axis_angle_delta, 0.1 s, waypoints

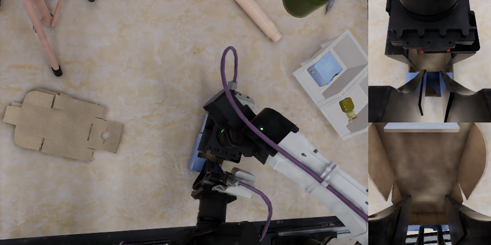R 271 -37 14, -2 0 -100, -33 -94 1, 49. L 236 -27 53, 85 -29 -43, -33 -95 0, 22. Camera 302 199 703, 5 -24 -97, -1 -97 24

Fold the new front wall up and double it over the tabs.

right rotation: -0.27 0.09 0.96 0.9; gripper: 5.0
left position: -0.5 0.8 -1.0; rotation: 0.74 0.65 -0.16 1.4; gripper: 2.1
